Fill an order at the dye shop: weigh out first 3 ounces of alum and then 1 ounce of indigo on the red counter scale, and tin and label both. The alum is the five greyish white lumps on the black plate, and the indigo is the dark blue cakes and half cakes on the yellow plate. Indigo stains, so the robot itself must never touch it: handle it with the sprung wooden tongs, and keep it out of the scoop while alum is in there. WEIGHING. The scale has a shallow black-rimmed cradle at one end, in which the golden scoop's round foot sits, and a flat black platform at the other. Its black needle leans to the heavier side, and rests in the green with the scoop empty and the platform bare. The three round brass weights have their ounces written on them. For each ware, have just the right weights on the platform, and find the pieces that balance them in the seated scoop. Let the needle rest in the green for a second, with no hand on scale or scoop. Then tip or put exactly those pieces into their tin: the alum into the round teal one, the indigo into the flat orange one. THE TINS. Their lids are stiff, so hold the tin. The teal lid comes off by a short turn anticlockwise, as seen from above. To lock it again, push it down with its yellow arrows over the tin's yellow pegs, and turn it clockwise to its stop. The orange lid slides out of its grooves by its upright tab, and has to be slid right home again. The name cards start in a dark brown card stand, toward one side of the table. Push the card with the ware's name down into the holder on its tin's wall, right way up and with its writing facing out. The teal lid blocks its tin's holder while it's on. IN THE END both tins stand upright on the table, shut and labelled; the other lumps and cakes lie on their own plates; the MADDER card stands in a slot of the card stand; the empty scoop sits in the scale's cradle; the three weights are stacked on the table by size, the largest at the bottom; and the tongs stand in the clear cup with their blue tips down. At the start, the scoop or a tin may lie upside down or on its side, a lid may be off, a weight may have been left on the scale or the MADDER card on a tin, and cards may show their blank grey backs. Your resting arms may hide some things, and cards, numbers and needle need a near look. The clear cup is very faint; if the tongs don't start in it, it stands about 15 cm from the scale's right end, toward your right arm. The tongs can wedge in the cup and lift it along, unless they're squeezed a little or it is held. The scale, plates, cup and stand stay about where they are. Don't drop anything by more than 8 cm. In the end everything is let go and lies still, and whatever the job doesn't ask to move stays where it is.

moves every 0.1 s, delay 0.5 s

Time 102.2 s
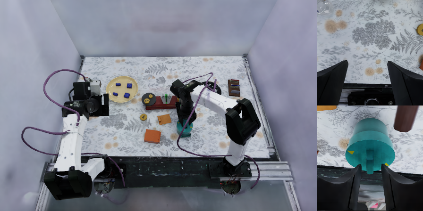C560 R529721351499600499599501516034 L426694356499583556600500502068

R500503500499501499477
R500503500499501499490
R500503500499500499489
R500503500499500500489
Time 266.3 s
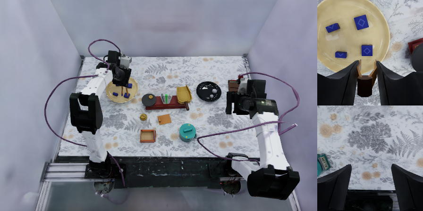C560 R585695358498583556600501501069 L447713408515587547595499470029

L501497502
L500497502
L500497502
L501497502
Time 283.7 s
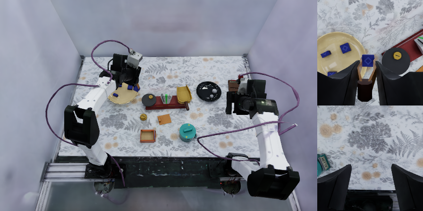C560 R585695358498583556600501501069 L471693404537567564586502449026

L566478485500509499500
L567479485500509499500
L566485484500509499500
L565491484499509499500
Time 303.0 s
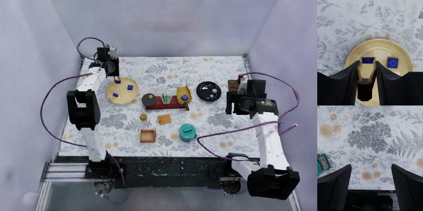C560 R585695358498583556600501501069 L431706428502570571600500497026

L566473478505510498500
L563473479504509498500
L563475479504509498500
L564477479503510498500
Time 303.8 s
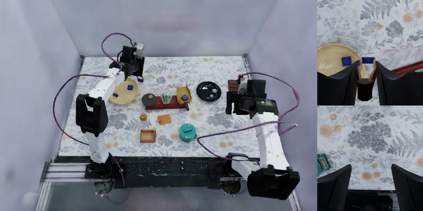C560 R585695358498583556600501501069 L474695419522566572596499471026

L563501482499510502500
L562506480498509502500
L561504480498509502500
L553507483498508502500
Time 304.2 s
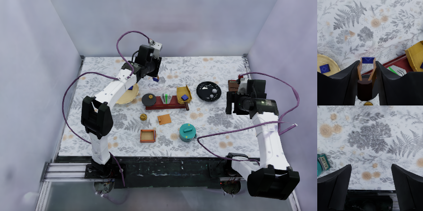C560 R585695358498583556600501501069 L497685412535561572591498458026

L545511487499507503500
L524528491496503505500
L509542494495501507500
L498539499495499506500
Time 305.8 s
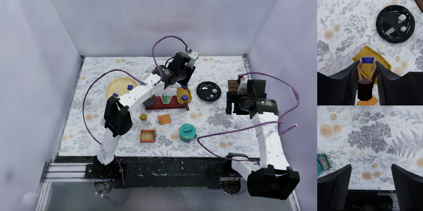C560 R585695358498583556600501501069 L531689401547563563580500440026

hold
hold
hold
hold
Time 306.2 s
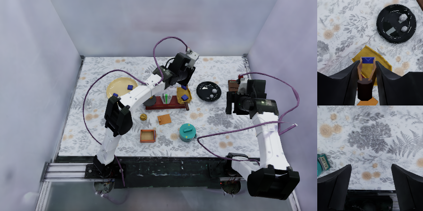C560 R585695358498583556600501501069 L531690402546563563580500440026

L497503502501499499500
L494507503503499498500
L494513503503499498500
L495508502504499497500
L500491503506500495500
L503485503507500494500
L502483502506500495500
L501488501505500496500
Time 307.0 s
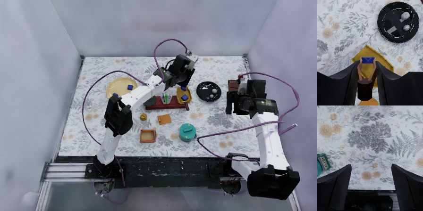C560 R585695358498583556600501501069 L530699402544566561581501441026

L500488500504500497500
L499488498503500498500
L498488497
L498488497
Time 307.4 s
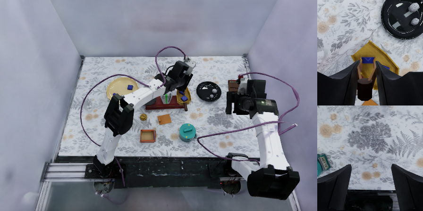C560 R585695358498583556600501501069 L530704402544564562581501442026

L498488496
L497488496
L497488496
L498489497
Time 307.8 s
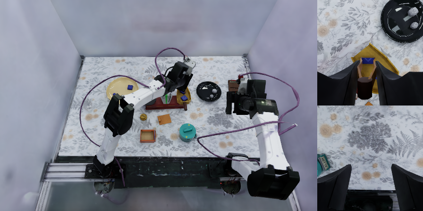C560 R585695358498583556600501501069 L531704403545562564581500442026

L499490498
L500493498
L500495498
L500496499
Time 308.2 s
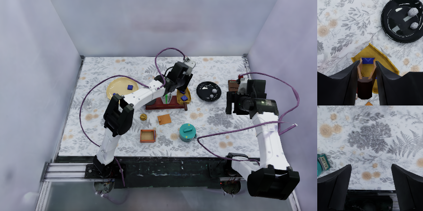C560 R585695358498583556600501501069 L530704403545562564581500442026

L501497499
L501498499
hold
L502498500
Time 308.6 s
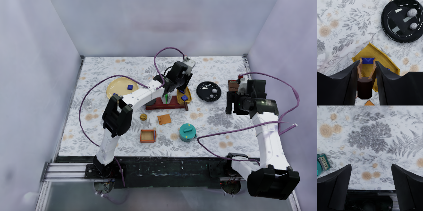C560 R585695358498583556600501501069 L530702403545561565582501442026

L502498500
L502498500
L502498500
L502498500
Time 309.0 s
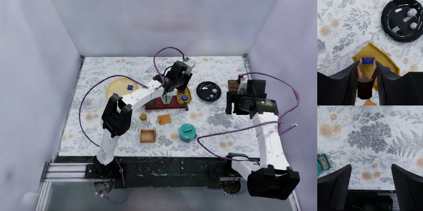C560 R585695358498583556600501501069 L529702402545562564582501442026

L502498501
L502498501
L501498501
L502498501
L501498501
L501498501501500499504
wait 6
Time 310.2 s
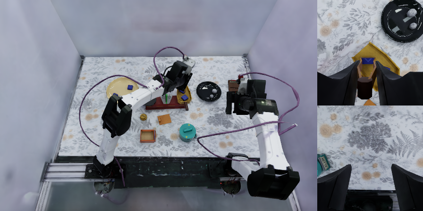C560 R585695358498583556600501501069 L529701402545561565582501442030

hold
hold
L499502499
L499503499
L499503499
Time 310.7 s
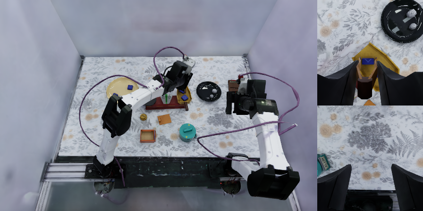C560 R585695358498583556600501501069 L530701403546561565582501442030

L499504499
L499504499
L499504499
L499503499
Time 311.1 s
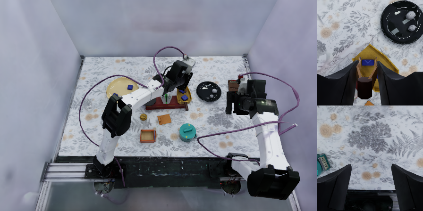C560 R585695358498583556600501501069 L530700403546560565582500442030

L500502499
hold
hold
L501491502
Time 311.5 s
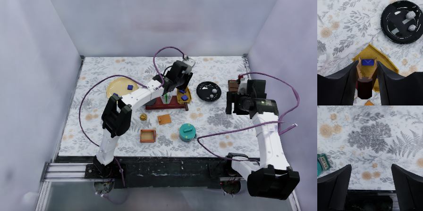C560 R585695358498583556600501501069 L530701403546560565582500442030

L502481503501500499500
L502475503
L502472502
L500483499
L497494496497500502500
L496500496497500503500
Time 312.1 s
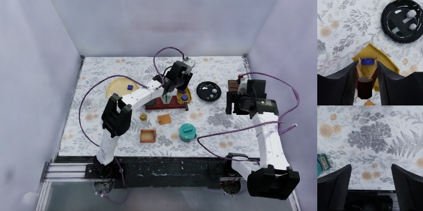C560 R585695358498583556600501501069 L530701403546561565582500442030

L497499497498500502500
L500496499
L501495500
L501495500
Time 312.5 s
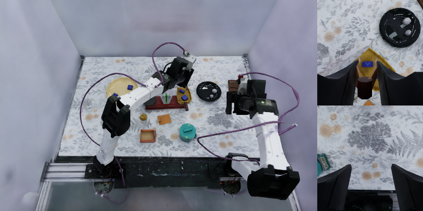C560 R585695358498583556600501501069 L530695403547559566582500442030

L500495500
L500495501
L501496501
hold
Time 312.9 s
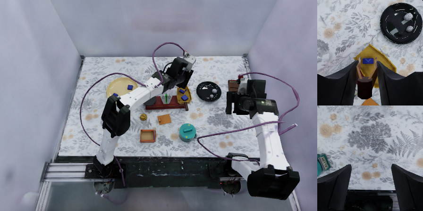C560 R585695358498583556600501501069 L530696402546561565582501442030

hold
L500504500
L499504500
L500504500
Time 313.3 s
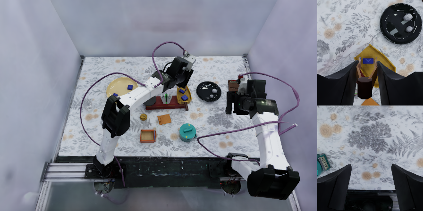C560 R585695358498583556600501501069 L530694403546561565582500442030

L500504500
L500504500
L500504500
L500504500
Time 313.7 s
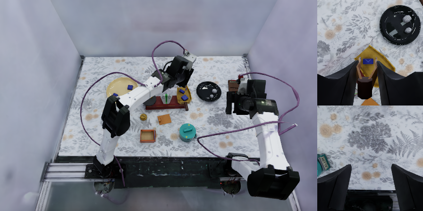C560 R585695358498583556600501501069 L530693403546560565582500442030

L500504500
L500504500
L500504500
L500504500
L500503500
L500504500
L500503500
L500503500
L500503500
L500503500
L500503500
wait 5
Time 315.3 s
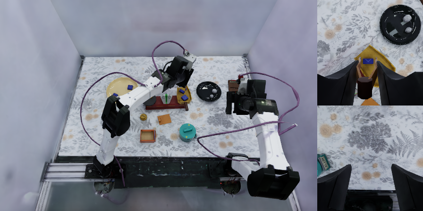C560 R585695358498583556600501501069 L530694402546561565582501442030

hold
hold
hold
L499505500
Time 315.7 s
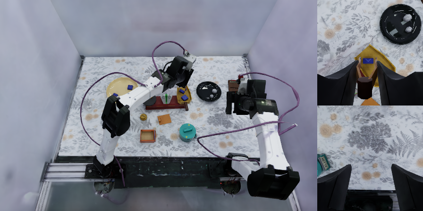C560 R585695358498583556600501501069 L530694402546561565582501442030

L499509500500501499500
L499513499
L500511499
L502505501
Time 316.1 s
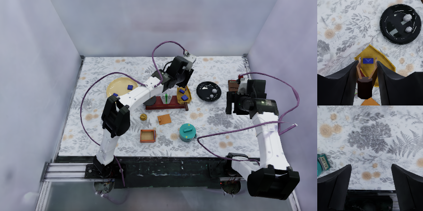C560 R585695358498583556600501501069 L530694402546561565582501442030

L503502502502501497500
L503497502502501497500
L502494502
L502493501
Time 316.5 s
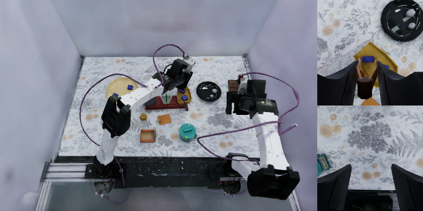C560 R585695358498583556600501501069 L529700402545563564582501442030

L501493501
L500494500
L500494500
L500495500
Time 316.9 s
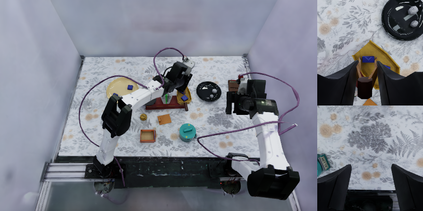C560 R585695358498583556600501501069 L529703402545562564582501442030

L500494500
L500494500
L500494500
L500495500
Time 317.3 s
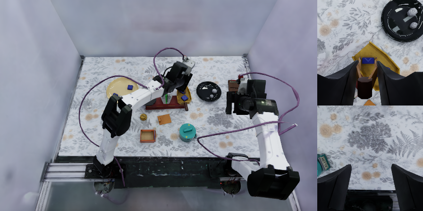C560 R585695358498583556600501501069 L529702402545561565582501442030

L499495500
L499495501
L499495501
L499495501
L499495501
L499495501
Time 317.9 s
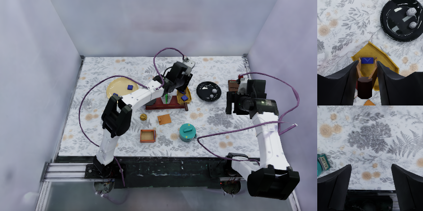C560 R585695358498583556600501501069 L530702402546561564581500442030

L499495501
L499496500
L500497500
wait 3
L500501500500500501493
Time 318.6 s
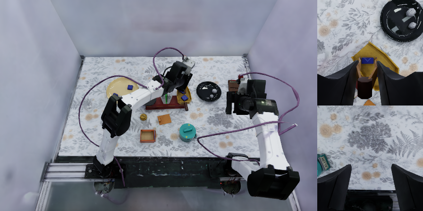C560 R585695358498583556600501501069 L529702402546561564581500442030

L500501500500500501493
L500501500500500501494
hold
hold
hold
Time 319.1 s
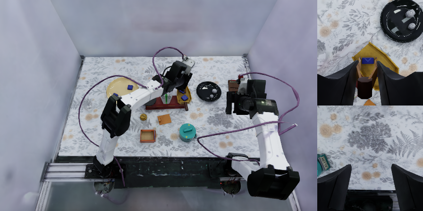C560 R585695358498583556600501501069 L529701402547561564581500441030

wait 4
L502491501500500499500
L503482502501500498500
L503476502
L502478501
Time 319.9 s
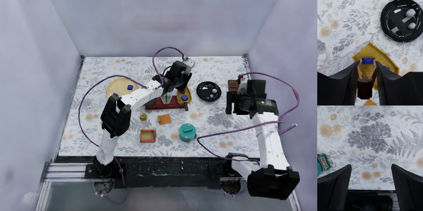C560 R585695358498583556600501501069 L529701402547561564581500441026

L498490498498500501500
L496500496496500503500
L495507495496500503500
L496509496497500503500
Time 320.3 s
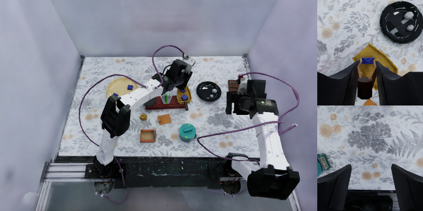C560 R585695358498583556600501501069 L530696403548559566581500441026

L498509498498500502500
L499508499
L499507500
L499507500
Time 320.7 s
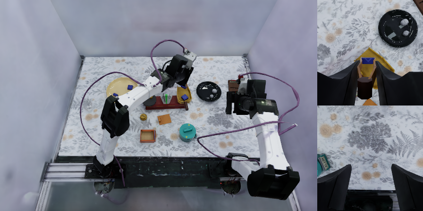C560 R585695358498583556600501501069 L530691403548559565581500441026

L499507500
L499507500
L499507500
L499507500
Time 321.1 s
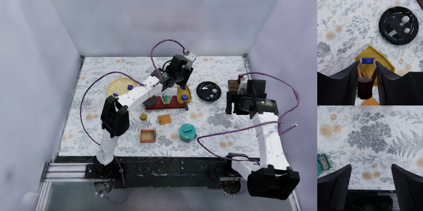C560 R585695358498583556600501501069 L529691402547560565581500441026

L499507500
L499507500
L500506500
L500504500
L500502501
L500502501
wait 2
L500482498501501498500
L499464496503503496500
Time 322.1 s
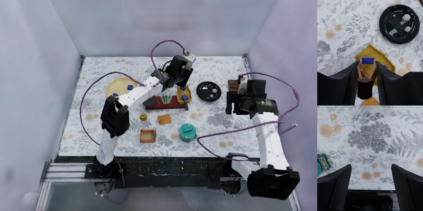C560 R585695358498583556600501501069 L529692402547561564581500441026

L484470475502511499500
L470475455501519501500
L458480437501525501500
L458474433503529499500
L465475436505531496500
L469484437505532496500
L470496436504533497500
L469502435503534498500
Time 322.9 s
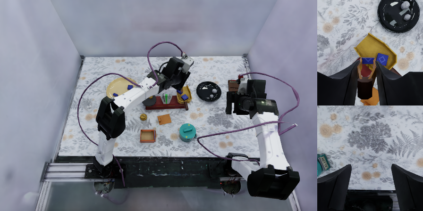C560 R585695358498583556600501501069 L521695392550567555574501432026

L468505435503534498500
L467508434502534499500
L467516433501533499500
L468522433500532500500
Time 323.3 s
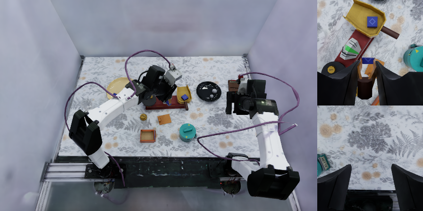C560 R585695358498583556600501501069 L507692372563566541554501416026

L473528442499528500500
L479529450498524500500
L489524466497517499500
L495521477497512499500
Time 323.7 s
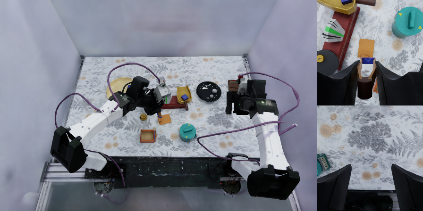C560 R585695358498583556600501501069 L496696355572565524528504404026

L500510486497508498500
L502502490498505497500
L503497493498504497500
L503497494498503497500
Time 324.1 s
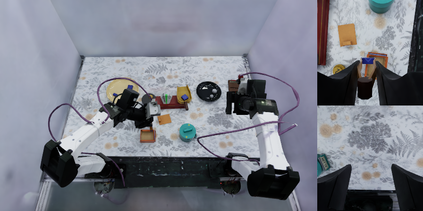C560 R585695358498583556600501501069 L488706342574567508508504400026

L503497493498503497500
L503497493497503497500
L503497494498502498500
L501498495
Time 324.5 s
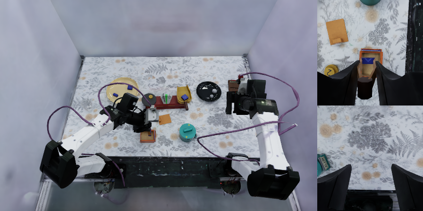C560 R585695358498583556600501501069 L487709340573568505503503400026

L500499497
L500500497
L499500498
hold
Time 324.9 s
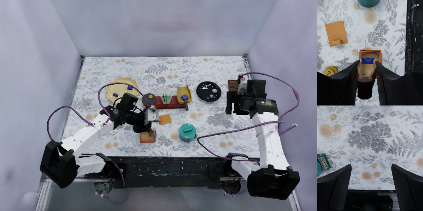C560 R585695358498583556600501501069 L488708339575566503501502400026

hold
hold
hold
hold
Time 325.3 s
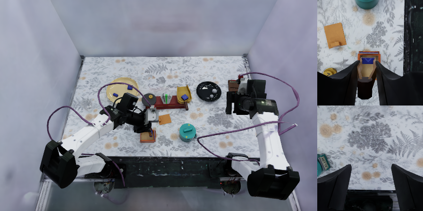C560 R585695358498583556600501501069 L488708338575566502501502400026

hold
hold
L500506500
L500511501
L500515501
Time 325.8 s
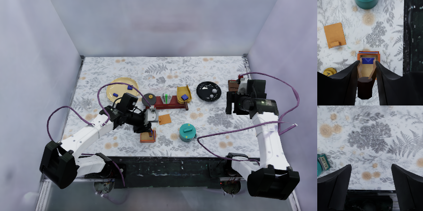C560 R585695358498583556600501501069 L488708338575566502501502400026

L502515504
L504515507502500498500
L505515508503500498500
L503518507
L500521507
L497520507501498504500
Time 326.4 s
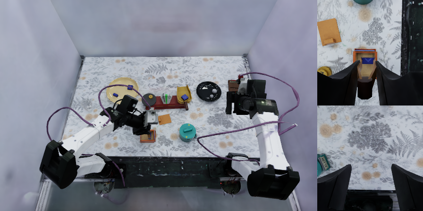C560 R585695358498583556600501501069 L486712336574567500501499400026

L495520507501497505507
L494519507500497506500
L493519507500497507500
L493519507500497507500
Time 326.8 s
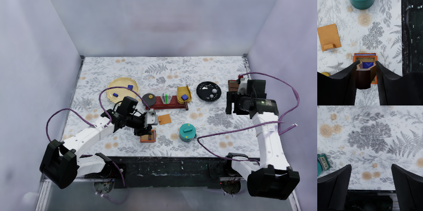C560 R585695358498583556600501501069 L489712336578562499498501400027

L493519507500497507500
L492519507500497507500
L492519507500497507500
L492519506500497507514
